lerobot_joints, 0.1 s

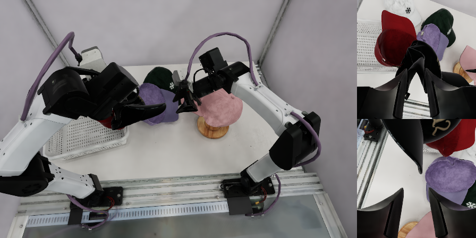R joints 28 85 83 -51 -56 -59, 245 -30 272, -10 89 -45, 97 20 17, 44. L joints -62 79 109 -92 -54 -67, 215 163 377, 85 14 -51, 26 -95 16, 30. Camera -190 -9 841, 55 -3 -84, -7 -100 0
{"right_j1.pos": 28.3, "right_j2.pos": 85.0, "right_j3.pos": 82.6, "right_j4.pos": -51.1, "right_j5.pos": -56.3, "right_j6.pos": -58.9, "right_grip.pos": 51, "left_j1.pos": -61.9, "left_j2.pos": 78.9, "left_j3.pos": 108.9, "left_j4.pos": -92.5, "left_j5.pos": -54.4, "left_j6.pos": -66.7, "left_grip.pos": 34}

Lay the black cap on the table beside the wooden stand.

{"right_j1.pos": 33.0, "right_j2.pos": 84.2, "right_j3.pos": 77.2, "right_j4.pos": -36.3, "right_j5.pos": -54.2, "right_j6.pos": -51.3, "right_grip.pos": 52, "left_j1.pos": -61.9, "left_j2.pos": 78.9, "left_j3.pos": 108.9, "left_j4.pos": -92.5, "left_j5.pos": -54.4, "left_j6.pos": -66.7, "left_grip.pos": 0}
